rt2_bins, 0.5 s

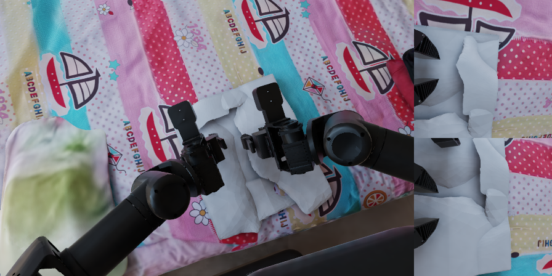R 385 -152 66, 43 8 -90, 4 -100 -7, 35. L 415 -32 55, 44 -19 -88, 0 -98 21, 27. Camera 160 54 929, 29 -10 -95, -34 -94 0

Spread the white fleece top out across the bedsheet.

0 126 134 123 125 125 136 158 128 129 127 128 128 128 179
